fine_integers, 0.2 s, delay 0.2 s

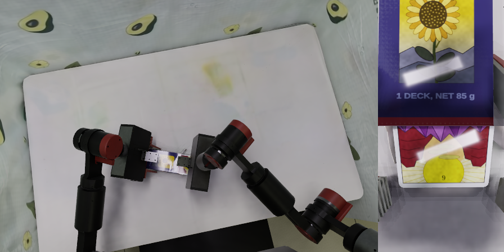R 294 -2 31, 6 14 -99, 94 -35 0, 70. L 334 108 21, -15 -41 -90, -94 34 0, 60. Camera 222 24 976, 20 -4 -98, -20 -98 0
29395,-249,3072,-25039,-17445,-1960,7000,33435,10782,2074,15781,-22518,3643,6044

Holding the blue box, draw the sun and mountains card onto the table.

29403,-248,2598,-25050,-17451,-1948,7000,33434,10790,2088,15759,-22533,3644,5648
